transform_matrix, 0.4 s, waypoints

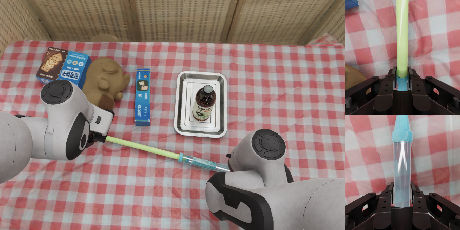R 399 -199 27, 0 0 -100, -99 15 0, 25. L 469 261 29, 1 0 -100, -99 15 -1, 17. Camera 239 -14 866, 37 3 -93, 11 -99 1
right matrix: -0.154 -0.988 -0.002 0.399 -0.988 0.154 -0.002 -0.199 0.003 0.002 -1.000 0.027; gripper: 0.025
left matrix: -0.148 -0.989 0.008 0.469 -0.989 0.148 0.002 0.261 -0.003 -0.007 -1.000 0.029; gripper: 0.017

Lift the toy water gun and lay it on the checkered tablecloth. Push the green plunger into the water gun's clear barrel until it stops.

right matrix: -0.151 -0.988 -0.004 0.398 -0.988 0.151 -0.001 -0.200 0.002 0.003 -1.000 0.114; gripper: 0.000
left matrix: -0.149 -0.989 0.002 0.466 -0.989 0.149 0.003 0.261 -0.003 -0.001 -1.000 0.113; gripper: 0.000
